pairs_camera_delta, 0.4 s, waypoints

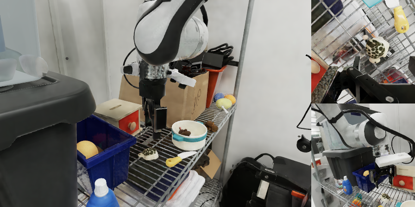R -10 84 569, -2 94 35, 31 34 -89, 78. Camera 377, 2 -94 -35

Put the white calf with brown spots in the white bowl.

position x=-5 y=+73 z=+29 rotation rx=+0.3 ry=+0.0 rz=+0.2
